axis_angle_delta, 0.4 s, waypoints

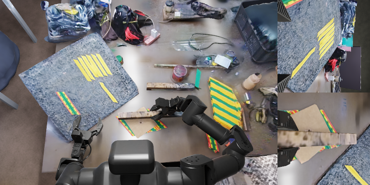R 387 -126 81, -1 57 -82, 100 2 0, 36. L 373 242 138, 95 -12 -28, -13 -99 0, 108. Camera -18 -29 1301, 41 -1 -91, -3 -100 0

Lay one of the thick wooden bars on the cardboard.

right position: -3.8 4.3 -0.4; rotation: 0.66 0.25 0.70 0.9; gripper: 0.0
